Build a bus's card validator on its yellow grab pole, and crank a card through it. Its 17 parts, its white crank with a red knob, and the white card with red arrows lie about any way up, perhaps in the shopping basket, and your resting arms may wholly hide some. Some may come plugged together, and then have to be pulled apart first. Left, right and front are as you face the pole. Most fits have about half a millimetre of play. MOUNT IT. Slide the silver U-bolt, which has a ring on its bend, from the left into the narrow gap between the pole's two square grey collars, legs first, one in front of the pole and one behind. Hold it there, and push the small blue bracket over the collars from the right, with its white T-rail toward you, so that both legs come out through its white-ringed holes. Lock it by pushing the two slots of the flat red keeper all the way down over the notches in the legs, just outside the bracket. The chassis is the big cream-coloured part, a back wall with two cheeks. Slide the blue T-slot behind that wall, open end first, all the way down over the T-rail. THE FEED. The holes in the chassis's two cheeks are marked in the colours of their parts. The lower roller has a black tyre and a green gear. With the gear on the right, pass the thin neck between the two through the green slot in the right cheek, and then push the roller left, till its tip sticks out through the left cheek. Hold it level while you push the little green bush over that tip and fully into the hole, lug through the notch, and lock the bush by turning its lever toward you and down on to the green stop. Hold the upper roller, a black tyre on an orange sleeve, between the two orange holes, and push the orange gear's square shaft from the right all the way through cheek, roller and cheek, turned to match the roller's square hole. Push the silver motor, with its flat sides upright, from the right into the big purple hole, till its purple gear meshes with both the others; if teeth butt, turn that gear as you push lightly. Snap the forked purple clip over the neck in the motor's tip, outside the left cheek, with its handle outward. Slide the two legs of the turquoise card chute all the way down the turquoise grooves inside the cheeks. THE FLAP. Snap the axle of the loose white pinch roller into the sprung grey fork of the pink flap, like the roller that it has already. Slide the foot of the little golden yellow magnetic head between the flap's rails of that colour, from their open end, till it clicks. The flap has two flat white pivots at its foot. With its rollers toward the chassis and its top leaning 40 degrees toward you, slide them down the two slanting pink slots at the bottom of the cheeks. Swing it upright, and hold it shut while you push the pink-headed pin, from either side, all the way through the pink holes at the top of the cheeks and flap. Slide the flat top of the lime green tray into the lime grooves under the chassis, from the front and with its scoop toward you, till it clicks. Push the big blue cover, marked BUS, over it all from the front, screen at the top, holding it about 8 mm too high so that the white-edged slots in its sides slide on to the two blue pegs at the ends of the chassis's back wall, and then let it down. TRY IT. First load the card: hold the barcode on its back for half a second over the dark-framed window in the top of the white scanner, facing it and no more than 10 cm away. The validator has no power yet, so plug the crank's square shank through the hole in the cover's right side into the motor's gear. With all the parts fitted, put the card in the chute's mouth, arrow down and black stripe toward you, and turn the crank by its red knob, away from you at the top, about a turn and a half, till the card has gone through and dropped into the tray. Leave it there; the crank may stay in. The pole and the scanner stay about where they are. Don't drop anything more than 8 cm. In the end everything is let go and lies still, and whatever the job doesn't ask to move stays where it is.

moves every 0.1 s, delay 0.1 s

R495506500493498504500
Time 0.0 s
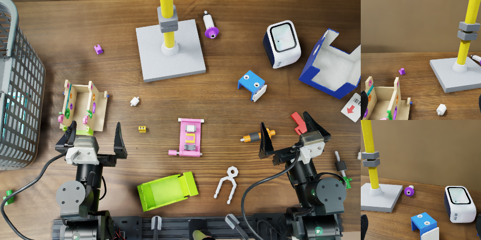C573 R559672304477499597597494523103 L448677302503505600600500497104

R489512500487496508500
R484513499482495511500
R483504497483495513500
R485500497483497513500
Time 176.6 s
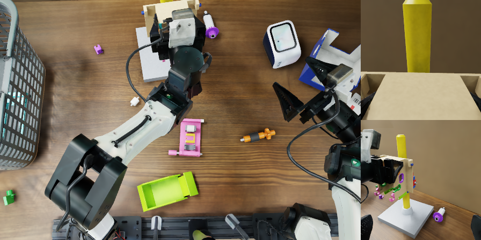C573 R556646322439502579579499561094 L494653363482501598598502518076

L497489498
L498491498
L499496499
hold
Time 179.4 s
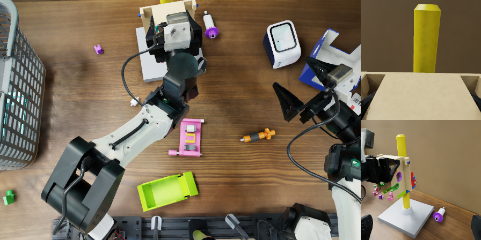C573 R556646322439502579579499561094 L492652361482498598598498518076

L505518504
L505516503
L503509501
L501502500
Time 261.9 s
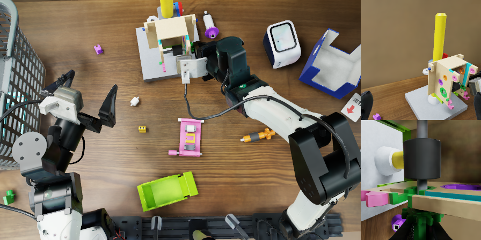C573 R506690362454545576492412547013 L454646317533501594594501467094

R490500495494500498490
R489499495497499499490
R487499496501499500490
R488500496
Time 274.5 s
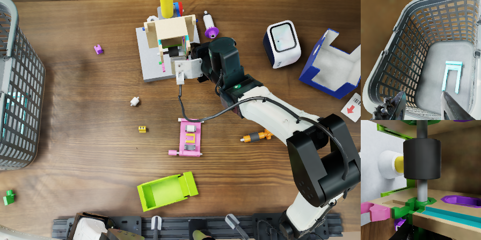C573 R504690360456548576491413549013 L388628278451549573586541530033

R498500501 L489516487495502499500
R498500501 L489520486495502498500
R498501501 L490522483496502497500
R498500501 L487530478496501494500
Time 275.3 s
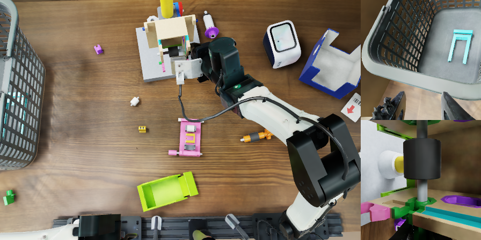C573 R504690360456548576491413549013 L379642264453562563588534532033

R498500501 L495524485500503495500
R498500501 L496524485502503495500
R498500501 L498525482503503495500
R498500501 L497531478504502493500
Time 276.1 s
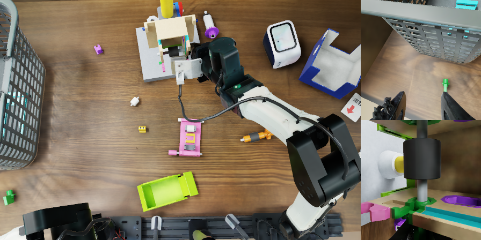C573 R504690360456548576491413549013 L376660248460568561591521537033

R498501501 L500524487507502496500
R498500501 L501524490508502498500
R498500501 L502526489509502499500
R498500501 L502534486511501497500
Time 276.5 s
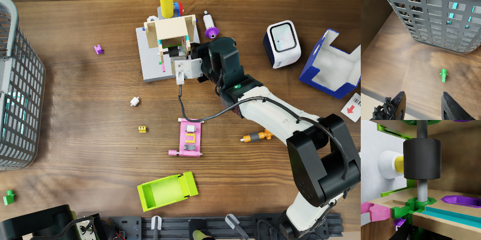C573 R504690360456548576491413549013 L376670241463568564591513539033

R498500501 L500526491509502499500
R498500501 L500526496509502501500
R498500501 L500529498509502503500
R498500501 L501538498511501501500
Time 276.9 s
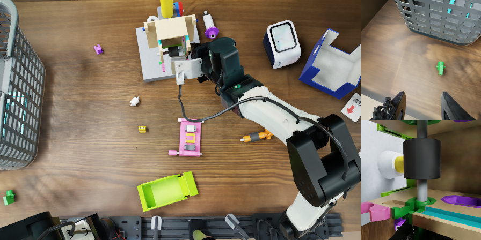C573 R504690360456548576491413549013 L376680237465565568591507540033

R498500501 L501528500510501501500
R498500501 L502526506509502501500
R498500501 L501528511509503503500
R498500501 L502536515510504501500
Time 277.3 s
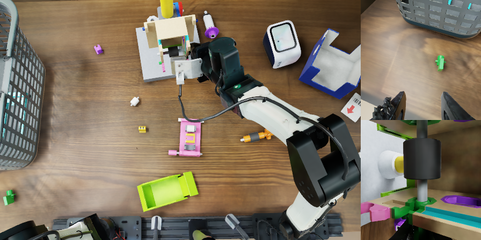C573 R504690360456548576491413549013 L377692237467561571592505539033

R498500501 L503527514509503500500
R498500501 L504523518508504501500
R498500501 L503521522507504502500
R498500501 L505523525508505501500
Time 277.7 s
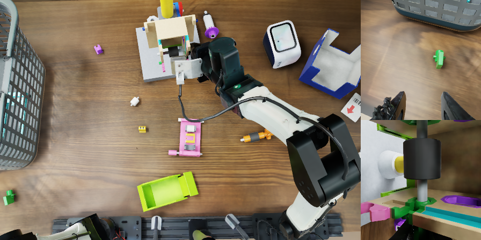C573 R504690360456548576491413549013 L377702239469559575593504536033

R498500501 L506520523508504499500
R498500501 L504512518507502499500
R498500501 L504508516506502500500
R498500501 L504506516506502500500
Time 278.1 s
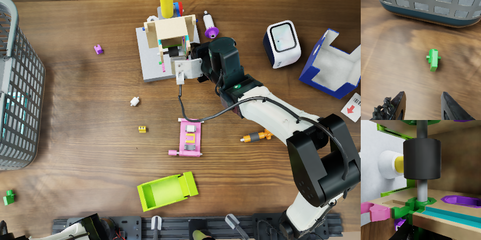C573 R504690360456548576491413549013 L378708244471557577594503533033

R498500501 L504507516506502499500
R498500501 L504506515506501499500
R498500501 L504505514506501499500
R498500501 L505505514506501498500
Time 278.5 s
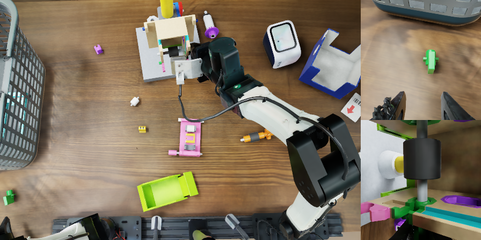C573 R504690360456548576491413549013 L379711246473557578595504531033

R498500501 L504505514506501498500
R498500501 L504504513506501498500
R498500501 L504501511506501499500
R498500501 L503499510506500499500
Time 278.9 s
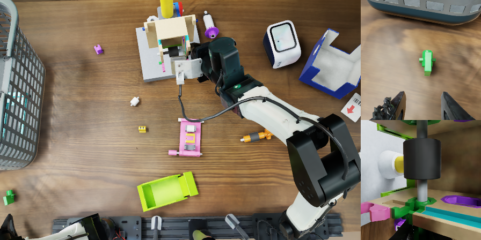C573 R504690360456548576491413549013 L380713247474557578595502530033

R498500501 L502499509505500499500
R498500501 L502498508505500499500
R498500501 L502498508505500499500
R498500501 L502498508505500499500
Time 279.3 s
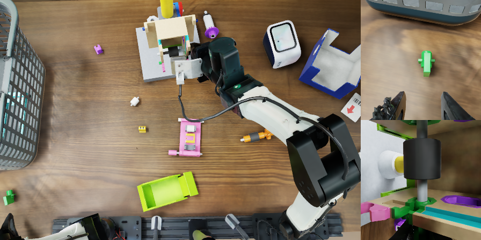C573 R504690360456548576491413549013 L380713248474556579595502530033

R498500501 L502499507505500499500
R498500501 L501499504503500500500
R498500501 L501499502
R498500501
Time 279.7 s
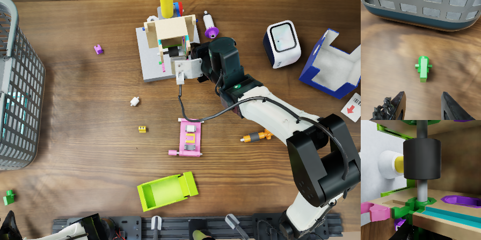C573 R504690360456548576491413549013 L380713250475553581595500530033

R498500501
R498500501
R498500501
R498500501 L499504503499501500500
R498500501 L498509507498502499500
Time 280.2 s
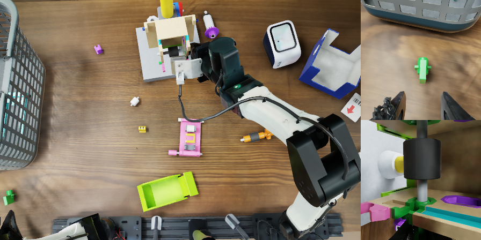C573 R504690360456548576491413549013 L380713250474553581596501529033

R498500501 L499512509
R498500501 L500514510499502497500
R498500501 L500513510500500496500
R498500501 L499511510500500497500
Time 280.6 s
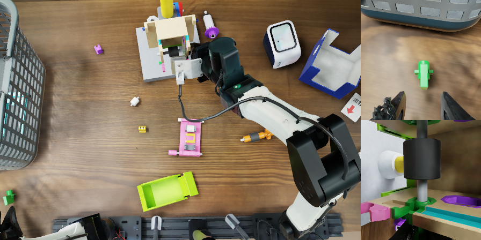C573 R504690360456548576491413549013 L379716254476554581596503526033

R498500501 L501507506500499496500
R498500501 L501506506500499496500
R498500501 L499507506
R498500501 L499507506
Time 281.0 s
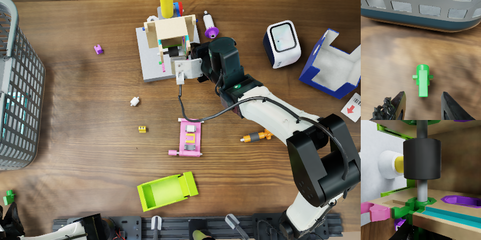C573 R504690360456548576491413549013 L378718256477554581597503526033

R498500501 L500507506500499497500
R498500501 L500507506500499497500
R498500501 L500507507501499497500
R498500501 L501506505501499497500
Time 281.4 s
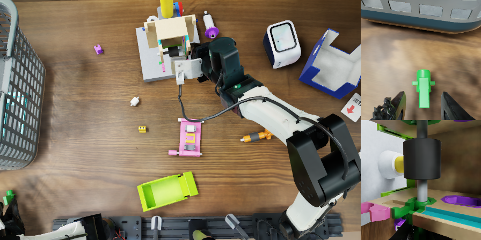C573 R504690360456548576491413549013 L378720258477554581597503526033

R498500501 L501504502501498497500
R498500501 L501502500
R498500501
R498500501
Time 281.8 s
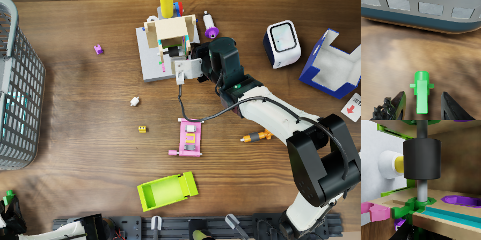C573 R504690360456548576491413549013 L378720259477554581596501527033

R498500501
R498500501
R498500501
R498500501
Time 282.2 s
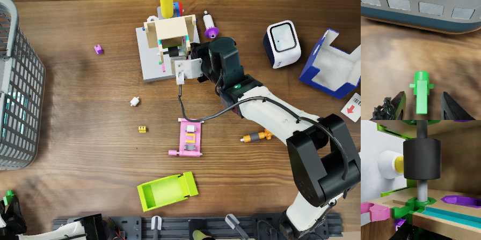C573 R504690360456548576491413549013 L378721259477554581596500527033

R498500501
R498500501
R498500501
R498500501
R498500501
R498500501 L500500500500500500467
R498500501 L500500500500500500467
R498500501 L500500500500500500490
R498500501 L500500500500500500493
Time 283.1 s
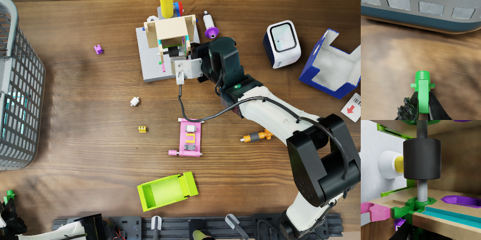C573 R504690360456548576491413549013 L378721259477554581596500527007

R498500501 L500500500500500500493
R498500501 L500500500500500500493
R498500501
R498500501
R498500501
R498500501
R498500501
R498500501
R498500501
R498500501
R498500501
R498500501
R498500501
R498500501
R498500501
R498500501 L500493500
R498500501 L499485500
R498500501 L505481487499497497493
R498500501 L507477473497493496493
R498501501 L500480471495493500493
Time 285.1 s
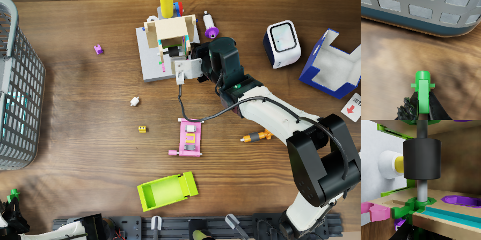C573 R504690360456548576491413549013 L383717258480553582594488531007

R498500501 L506473468494494499493
R498500501 L519465466495494494493
R498500501 L525455473495496496493
R498500501 L525451482494500500493
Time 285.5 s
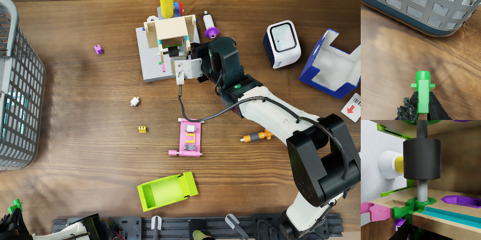C573 R504690360456548576491413549013 L391707250480554582587472540007

R498500501 L526450502494507503493
R498500501 L524452515493512506493
R498500501 L523458528493518510493
R498500501 L522462537494521512493
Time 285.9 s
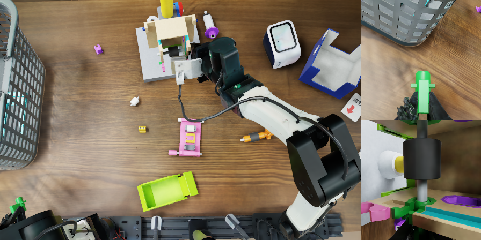C573 R504690360456548576491413549013 L401691256488555583590471533007

R498500501 L521470536495520512493
R498500501 L519474534497518512493
R498500501 L513479526499513509493
R498500501 L514479526501513509493
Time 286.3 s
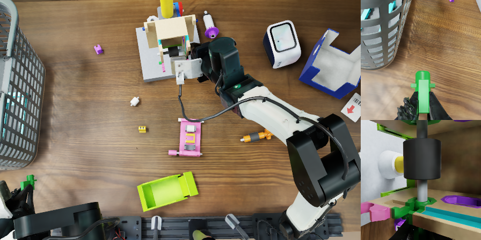C573 R504690360456548576491413549013 L409684268501557582598482511007

R498500501 L517479528502514509493
R498500501 L513480523502511509493
R498500501 L515479523503512509493
R498500501 L518478525504514510493
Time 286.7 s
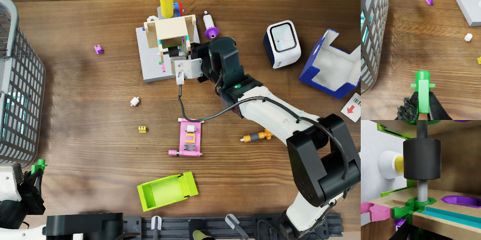C573 R504690360456548576491413549013 L415680276511556582599488495007

R498500501 L514480520503511509493
R498500501 L516478519505512509493
R498500501 L520476521505514509493
R498500501 L516479517505511509493
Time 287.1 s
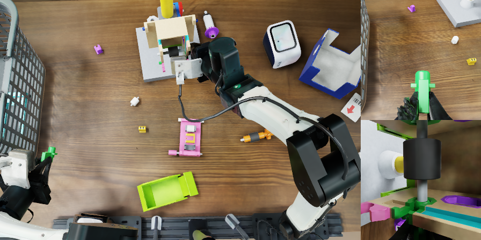C573 R504690360456548576491413549013 L423677283521554581597495478007

R498500501 L518476517506512509493
R498500501 L523474518507515509493
R498500501 L528470521508518510493
R498500501 L529467521509519510493
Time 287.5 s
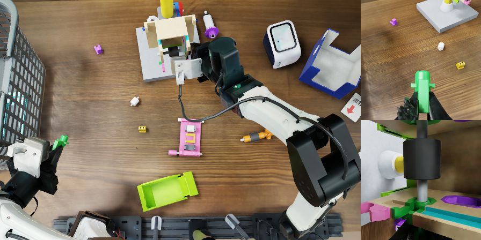C573 R504690360456548576491413549013 L431672289532552579592504460007

R498500501 L529466520509519509493
R498500501 L529466519509519509493
R498500501 L527465519509518509493
R498500501 L526464520508518509493
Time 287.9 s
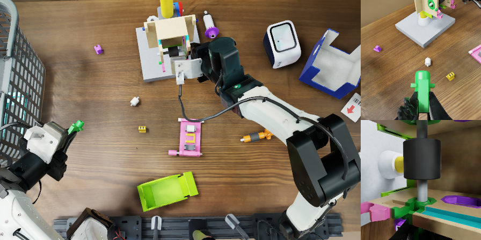C573 R504690360456548576491413549013 L441664295546549574579516441007

R498500501 L523463524508518510493
R498500501 L521463528508518510493
R498500501 L515467532507515511493
R498500501 L510471534507512512493
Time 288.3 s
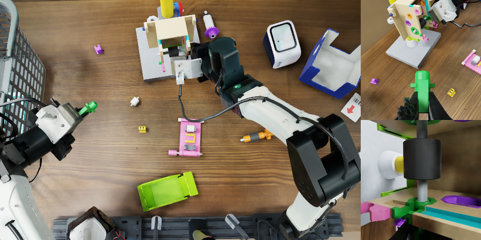C573 R504690360456548576491413549013 L450653305559547566561528426007

R498500501 L506476532506509512493
R498500501 L503480535506507512493
R498500501 L501483538506506512493
R498500501 L500485541505506512493
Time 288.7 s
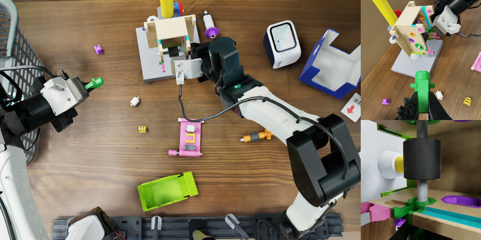C573 R504690360456548576491413549013 L452648317562549561549537421007

R498500501 L502490542505506512493
R498500501 L503494543507506512493
R498500501 L505497542507506513493
R498500501 L507502540507505512493
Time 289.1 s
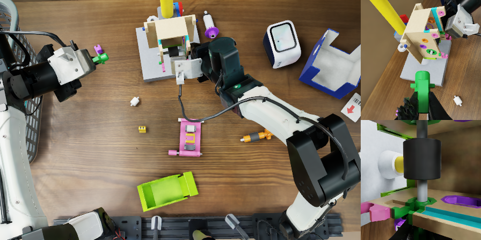C573 R504690360456548576491413549013 L455648331564552557539542418007

R498500501 L509506539507505512493
R498500501 L509509537506505511493
R498500501 L510514534506505510493
R498500501 L510518532506505509493
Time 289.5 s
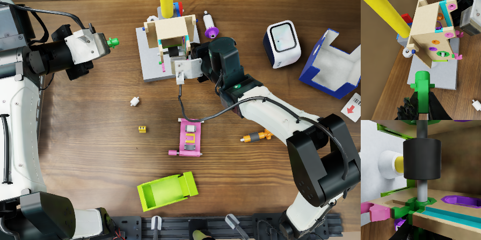C573 R504690360456548576491413549013 L459654343564554554530547417007

R498500501 L512521529505505509493
R498500501 L512527523504504508493
R498500501 L512531519504504508493
R498500501 L512536513502503507493
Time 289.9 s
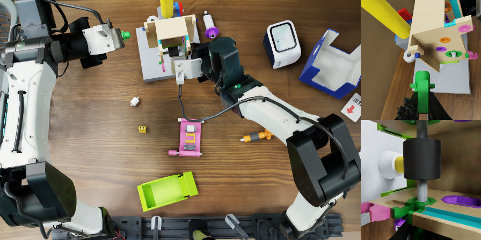C573 R504690360456548576491413549013 L464662351565555553523553418007

R498500501 L511543505499503506493
R498500501 L509546500498503505493
R498500501 L507542497498503505493
R498500501 L504527498499502505493
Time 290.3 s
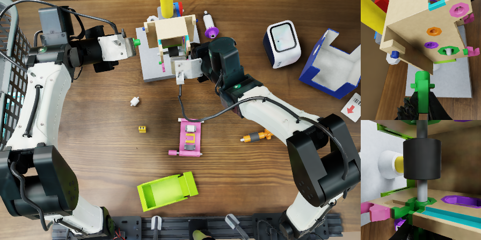C573 R504690360456548576491413549013 L468676352566557549518552416007

R498500501 L503522497500501504493
R498500501 L502518496501501504493
R498500501 L502520494500501503493
R498500501 L502515495500501503493
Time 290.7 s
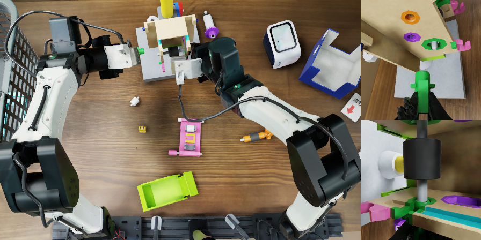C573 R504690360456548576491413549013 L469683350566558548517550415007

R498500501 L505508498501501503493
R498500501 L508504501501501503493
R498500501 L509502502501500503493
R498500501 L508502502500499503493
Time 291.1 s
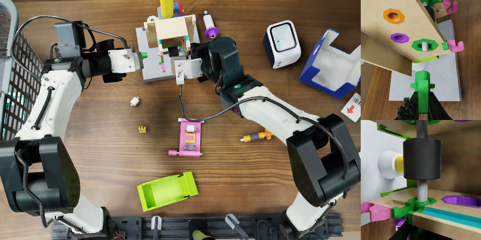C573 R504690360456548576491413549013 L472685350567558547515551416007

R498500501 L507503502500498503493
R498500501 L507503502500498503493
R498500501 L504502502499498503493
R498500501 L501502502499498503493
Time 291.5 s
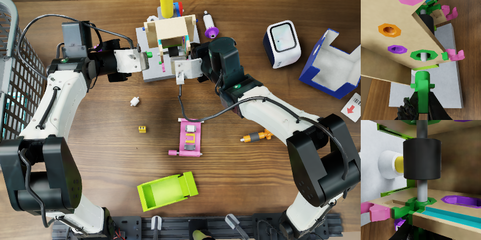C573 R504690360456548576491413549013 L474685350567558547514552416007

R498500501 L499501502500498503493
R498500501 L498501502500498503493
R498500501 L499501502500498502493
R498500501 L499500502500498502493
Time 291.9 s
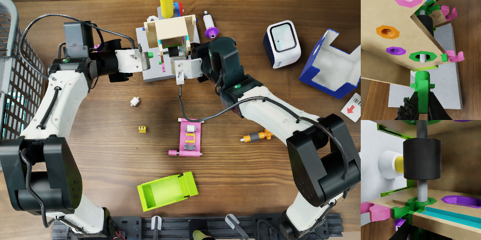C573 R504690360456548576491413549013 L474685350566558547514551415007

R498500501
R498500501
R498500501 L499499501
R498500501 L499498501
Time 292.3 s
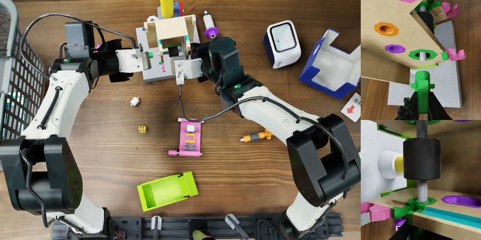C573 R504690360456548576491413549013 L474686351565560547515551415007

R498500501 L500498500
R498500501 L500498500
R498500501 L500498500
R498500501 L500498500
R498500501 L503498500500499501493
R498500501 L506499500500498502493
R498500501 L506499500
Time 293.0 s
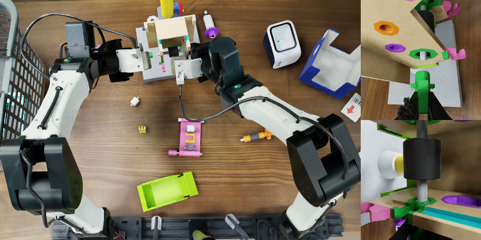C573 R504690360456548576491413549013 L475686351564560548515551415007

R498500501 L505499500
R498500501 L505499500
R498500501 L505499500
R498500501 L503499499
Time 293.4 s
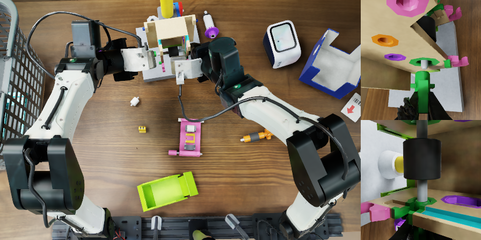C573 R504690360456548576491413549013 L477686351563561548515552416007

R498500501
R498500501
R498500501 L500499498
R498500501 L500499498
R498500501 L500499498
R498500501 L500498499
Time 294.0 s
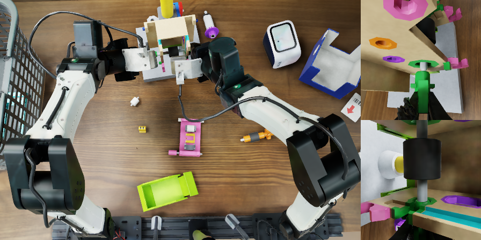C573 R504690361456548576491413549013 L477687351563561548515551415007

R498500501 L500497499
R498500501 L500497499
R498500501 L500497499
R498500501 L500498500
R498500501
R498500501
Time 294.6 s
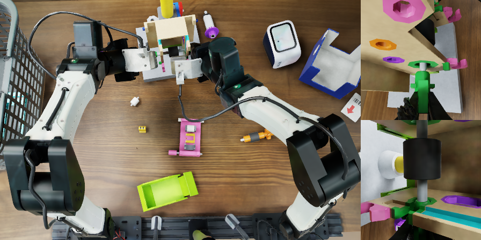C573 R504690361456548576491413549013 L477686351563561548515551416007

R498500501
R498500501 L501500500
R498500501 L503500500
R498500501 L504500500
R498500501 L505500500
R498500501 L506500501
R498500500 L508500501
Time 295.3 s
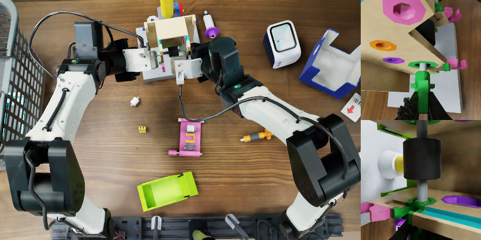C573 R504690361457548576491413549013 L478686351562562549516551416007

R498500501 L509500501
R498500501 L510500501
R498500501 L512500501501502500493
R498500500 L514500502503502500493
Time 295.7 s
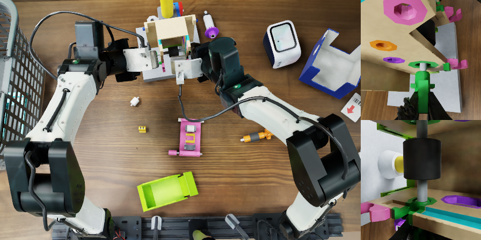C573 R504690361457548576491413549013 L478686351561562550516551416007

R498500500 L516500502500502499493
R498500500 L518501502497503498493
R498500500 L520500503498503498493
R498500500 L522499504500504498493
